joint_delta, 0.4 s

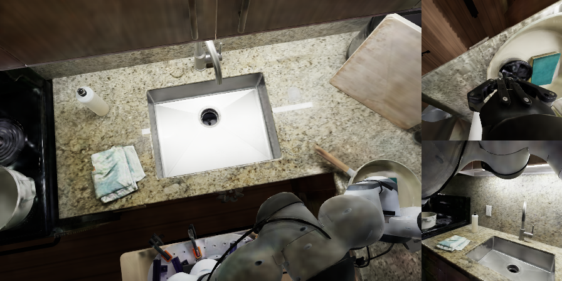R joints -45 45 -37 -106 36 148 17, 83 -669 51, -9 -17 -98, 88 -47 0, 7. Camera 276 -63 1115, 21 -4 -98, -18 -98 0

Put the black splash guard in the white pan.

R493518504516506511489493
